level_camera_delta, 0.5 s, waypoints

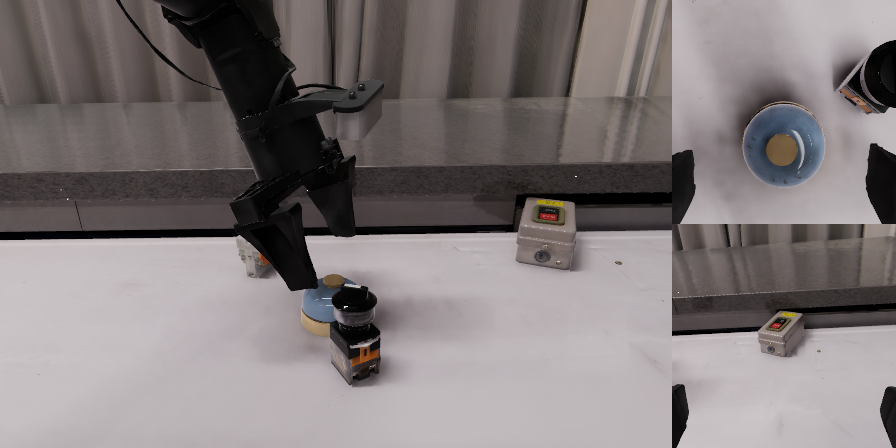R 273 78 170, -3 17 98, 100 9 1, 100. L -12 177 369, 34 94 -8, -38 6 -92, 92. Camera 250, -1 38 92, 100 2 0

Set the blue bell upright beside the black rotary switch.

L505558500493500505501
